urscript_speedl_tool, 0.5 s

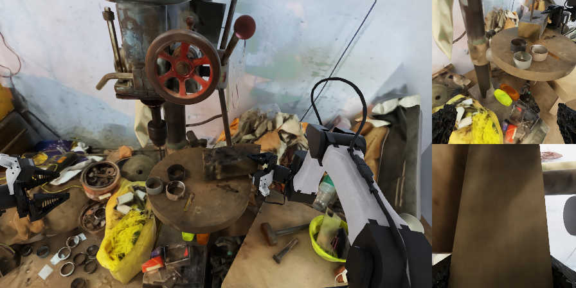R 155 584 613, -85 10 52, -4 -99 14, 61. L -384 492 403, 72 31 63, 66 -1 -75, 94. Camera 623, 3 63 77, 100 -6 0

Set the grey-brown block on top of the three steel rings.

speedl(in_tool([0.000, 0.006, 0.001, 0.00, 0.00, 0.01]), a=5) # right
rq_move(139) # right
speedl(in_tool([0.000, 0.000, 0.000, 0.00, 0.00, 0.00]), a=5) # left
rq_move(0) # left
